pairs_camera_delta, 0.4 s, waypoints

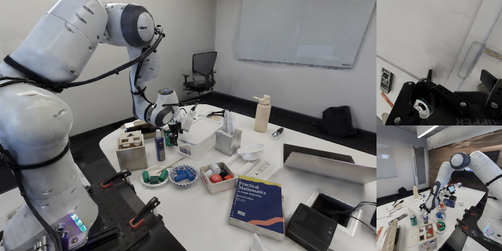R -54 80 1067, 14 68 72, -29 72 -62, 88. Camera 658, -3 -89 -45

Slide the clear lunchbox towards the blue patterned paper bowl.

position x=-1 y=+25 z=+7 rotation rx=+0.2 ry=-0.2 rz=-0.1
